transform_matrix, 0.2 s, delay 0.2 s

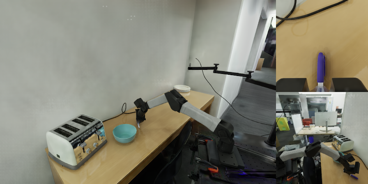R 570 -279 19, 43 -48 -76, -86 -48 -18, 8. Camera 224 675 673, 32 -88 -34, -94 -34 0
matrix: 0.285 -0.857 0.430 0.570 -0.730 -0.484 -0.482 -0.279 0.621 -0.177 -0.764 0.019; gripper: 0.008

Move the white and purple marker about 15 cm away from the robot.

matrix: 0.286 -0.859 0.426 0.569 -0.734 -0.482 -0.479 -0.279 0.617 -0.175 -0.768 0.018; gripper: 0.027
